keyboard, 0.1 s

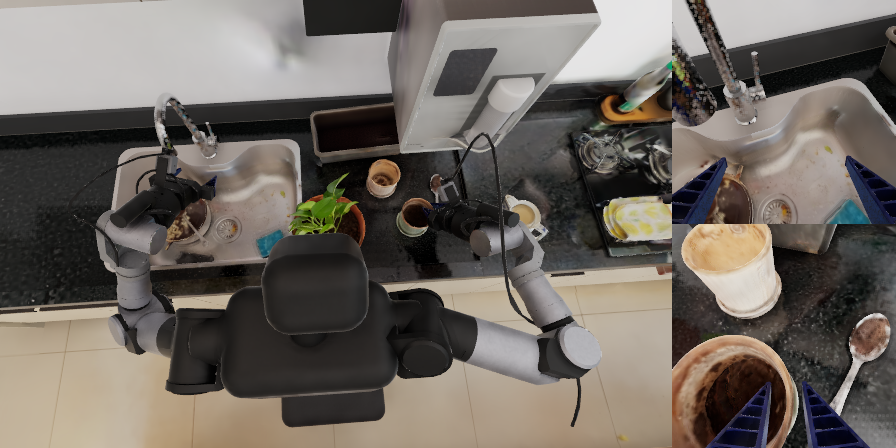R 283 974 371, -39 70 60, 87 7 48, 27. L -389 857 424, 18 56 81, 98 1 -22, 103. Camera 1058, 0 95 31, 100 0 0

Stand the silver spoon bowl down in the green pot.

R> z3
